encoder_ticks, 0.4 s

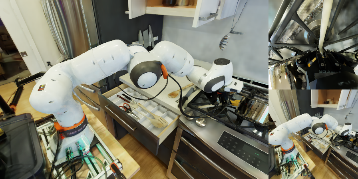R joints -33 67 9 -58 -12 149 16, 784 -394 49, 37 -17 -91, 60 79 10, 17. Camera -47 -517 627, 52 63 -58, 76 -65 -3
1677,2807,2154,1388,1917,3744,2227,17

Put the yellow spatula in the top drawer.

1665,2568,2155,1097,1916,3810,2262,1
